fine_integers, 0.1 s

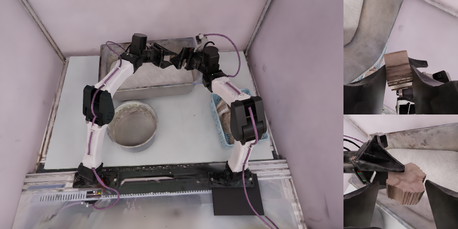R 513 -73 242, 75 64 -17, 50 -72 -49, 84. L 530 -45 230, 45 -80 -41, 45 -20 87, 40. Camera -158 -29 966, 46 -1 -89, -1 -100 1
51349,-7254,24233,-19542,-1775,-13498,8354,53032,-4480,22984,18339,7916,1323,4003

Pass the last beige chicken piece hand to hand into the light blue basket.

51971,-7047,23448,-19691,-1403,-13330,8310,52966,-4535,23189,18352,7878,1332,2930
